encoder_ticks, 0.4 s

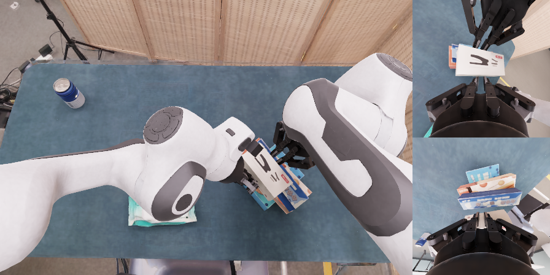R joints 2 1 0 -128 20 116 1, 471 -171 227, -20 30 -93, -82 -57 0, 14. L joints -116 -26 82 -143 -5 156 -31, 402 -99 230, -2 -53 -85, -65 -64 41, 14. Camera 262 -13 864, 35 5 -94, 13 -99 0
2068,2064,2052,592,2274,3368,2064,14,733,1756,2980,415,1993,3823,1699,14

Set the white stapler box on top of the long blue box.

2040,2113,2026,635,2267,3341,1995,14,446,1793,3205,514,1955,3866,1676,14
